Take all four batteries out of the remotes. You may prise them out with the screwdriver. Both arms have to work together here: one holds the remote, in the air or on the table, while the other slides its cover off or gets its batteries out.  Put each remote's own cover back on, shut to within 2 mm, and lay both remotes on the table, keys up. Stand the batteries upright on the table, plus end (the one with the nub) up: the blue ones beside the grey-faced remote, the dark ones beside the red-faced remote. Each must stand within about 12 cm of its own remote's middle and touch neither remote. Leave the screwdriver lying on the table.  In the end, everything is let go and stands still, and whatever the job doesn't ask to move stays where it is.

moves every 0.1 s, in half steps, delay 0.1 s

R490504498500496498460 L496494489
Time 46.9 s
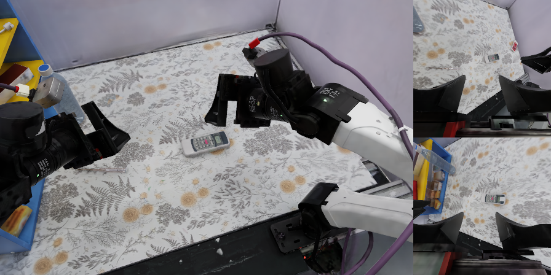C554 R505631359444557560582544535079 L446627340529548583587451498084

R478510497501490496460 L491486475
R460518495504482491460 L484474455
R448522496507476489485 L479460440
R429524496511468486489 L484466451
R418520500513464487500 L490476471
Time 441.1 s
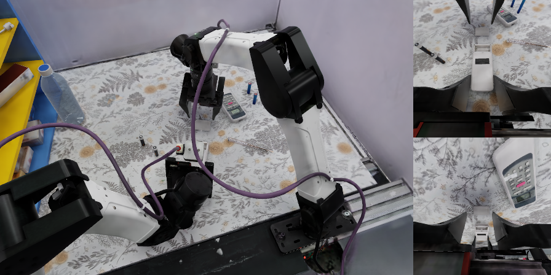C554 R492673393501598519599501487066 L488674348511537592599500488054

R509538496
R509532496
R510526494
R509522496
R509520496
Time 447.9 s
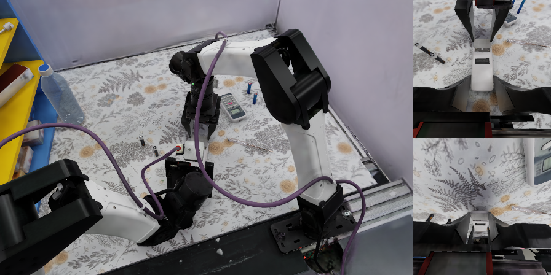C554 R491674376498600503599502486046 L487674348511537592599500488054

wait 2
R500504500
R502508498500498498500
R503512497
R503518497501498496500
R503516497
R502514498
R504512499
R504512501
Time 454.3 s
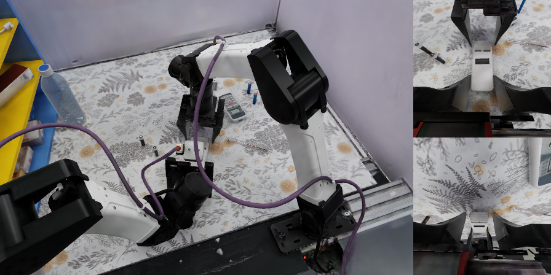C554 R491675375499600503599501488069 L487674348511537592599500488054

R504500519494502499500
R511510517491502496500
R515520514487502495500
R517522516485502494500
R516520520485504494500
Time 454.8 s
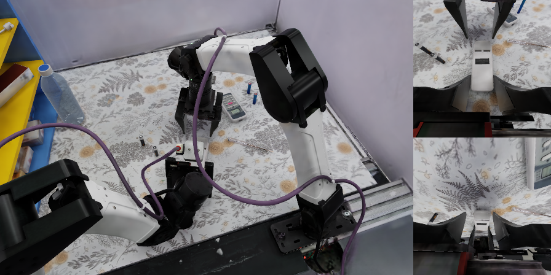C554 R490673379497600502599504488069 L487674348511537592599500488054

R515520514487504495494
R513520505489502495494
R513520499491502494488
R513520499491502494488
R512520501491502494488
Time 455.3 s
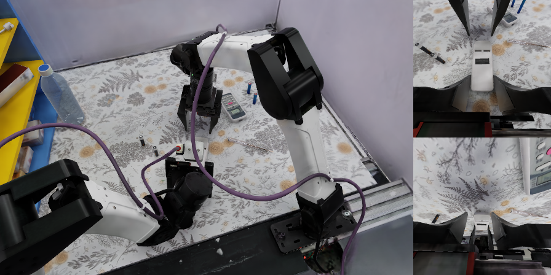C554 R491673380496600500599503488056 L487674348511537592599500488054

R512520501493502494488
R510518502493502494488
R508512502497502497488
R504504501498502500488
R500498502500500500488
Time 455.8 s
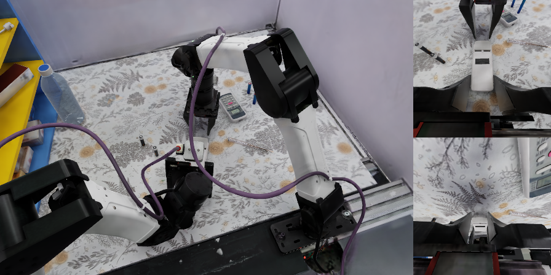C554 R492676380499600496599500487036 L487674348511537592599500488054

R498498500500500500490
R498498500500500500495
hold
hold
hold
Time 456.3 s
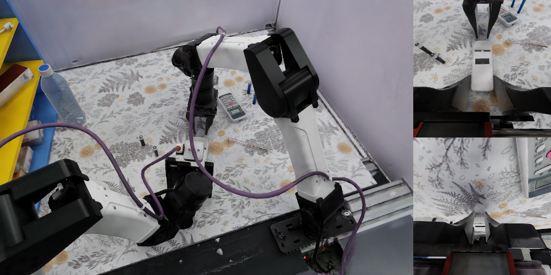C554 R492675381499600496599500487027 L487674348511537592599500488054

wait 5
R498500491
R496500483
R496500474
R495502466
R496502462
R493496466
R491488475505502505500
R491482475507502506500
R492484472505502503500
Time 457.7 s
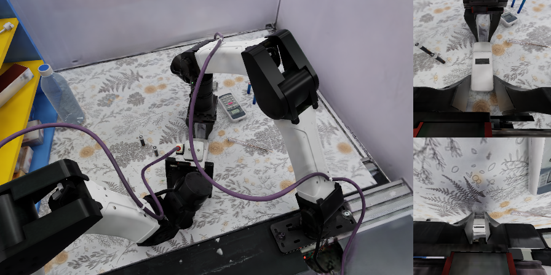C554 R492677376500600496599499487027 L487674348511537592599500488054

R492486465
R493488468
R496488474
R498488475
R498488475
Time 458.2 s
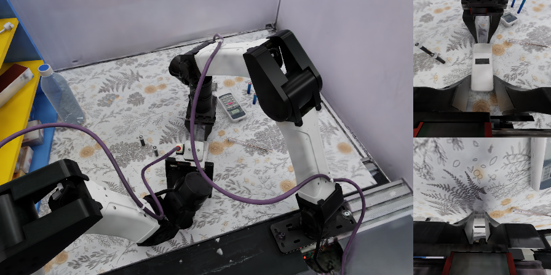C554 R492677376500600498599499487027 L487674348511537592599500488054

R498488475
R498488475
R499490475
R499490477493500503500
R499494477491500502500
R499496477490500500500
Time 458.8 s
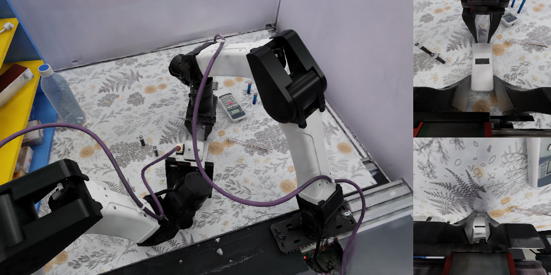C554 R492676376500600502599501486027 L487674348511537592599500488054

R499498477490500500500
R501498478490500500500
R501498478490500500500
R501498480490500500500
R501498480490500500500
R501498480490500500500
R501498478490498500500
R501498478490498500500
R501498480490498500500
R501498480490498500500
R503496497492500500500
R505492513492500500500
R507490530492498500500
R510490547492498500500
R511472550494498501540 L500488500504500499490
R517460568505498497540 L500474500
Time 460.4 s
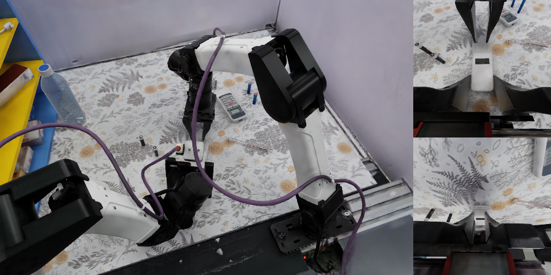C554 R490671372497600491599502487037 L487674348511537592599500488054

R521440577513500495540 L500460500508500500490
R523456577518500494520 L498462500508500500490
R528452568521502497515 L500442500513500499490
R534446557520502501506 L503422503516500493490
R530450558525508516500 L505404503520500492490
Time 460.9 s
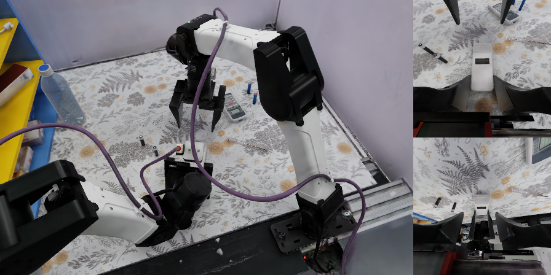C554 R491660372498599486599500486083 L486674347510539592599505487054

R522452565534514532500 L510384509525498487490
R518464566540520542500 L514384518522494466490
R514484567541522546500 L513392524516492448490
R502496574542524549500 L511406525508490436490
R494500579544526551500 L511416523502490427490
